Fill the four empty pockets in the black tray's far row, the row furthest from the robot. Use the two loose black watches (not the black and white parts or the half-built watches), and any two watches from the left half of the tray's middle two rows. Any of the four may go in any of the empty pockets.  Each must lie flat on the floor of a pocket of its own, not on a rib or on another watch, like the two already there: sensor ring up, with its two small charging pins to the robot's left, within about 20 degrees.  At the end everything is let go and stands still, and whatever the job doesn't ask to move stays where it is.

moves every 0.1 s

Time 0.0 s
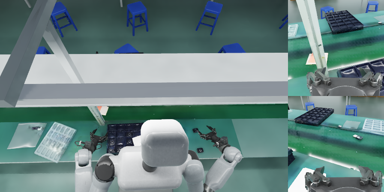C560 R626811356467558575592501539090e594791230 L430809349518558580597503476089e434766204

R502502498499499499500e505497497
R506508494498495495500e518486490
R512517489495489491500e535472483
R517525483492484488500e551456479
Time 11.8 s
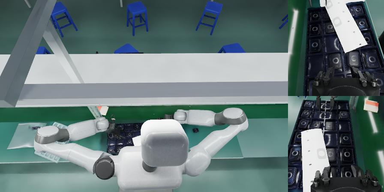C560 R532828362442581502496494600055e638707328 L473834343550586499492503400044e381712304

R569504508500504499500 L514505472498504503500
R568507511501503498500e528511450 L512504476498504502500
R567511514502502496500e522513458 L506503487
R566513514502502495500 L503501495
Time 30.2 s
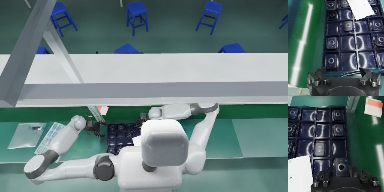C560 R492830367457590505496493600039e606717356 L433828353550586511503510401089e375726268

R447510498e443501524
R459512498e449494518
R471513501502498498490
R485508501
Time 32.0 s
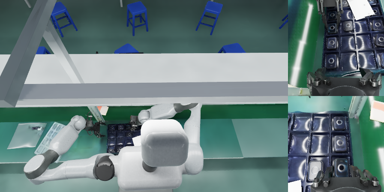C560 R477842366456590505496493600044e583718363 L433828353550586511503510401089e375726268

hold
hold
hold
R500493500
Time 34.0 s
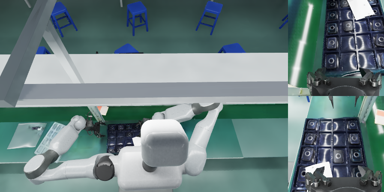C560 R493824352447585500495497600089e606703354 L433828353550586511503510401089e375726268

hold
hold
hold
hold
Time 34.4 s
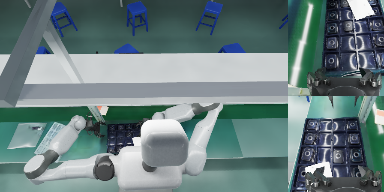C560 R493824352447585500495497600089e606703354 L433828353550586511503510401089e375726268

hold
hold
hold
hold
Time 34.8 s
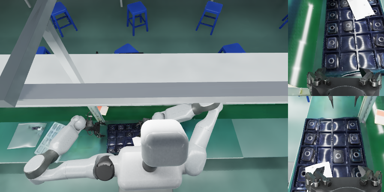C560 R493824352447585500495497600089e606703354 L433828353550586511503510401089e375726268

done
